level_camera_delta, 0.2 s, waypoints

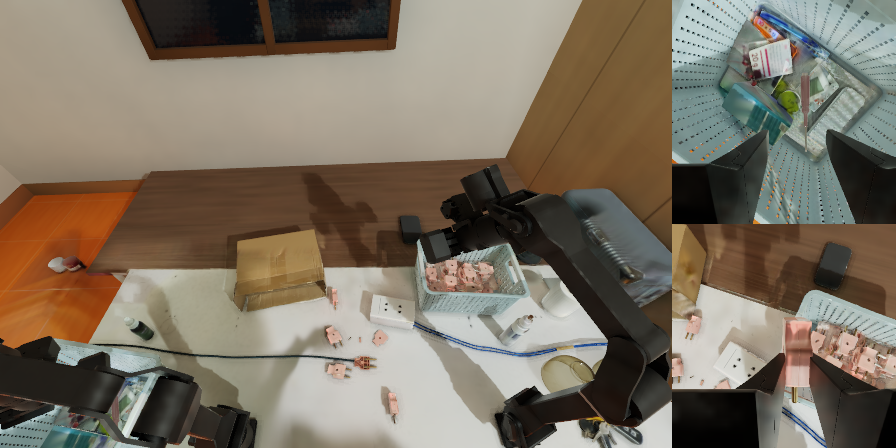R 233 526 397, -21 86 47, 94 4 33, 12. L -527 606 108, -20 98 2, 87 17 46, 40. Camera 817, -3 75 66, 100 3 0

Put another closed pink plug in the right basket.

R500511504497503500488 L500500500500500500499
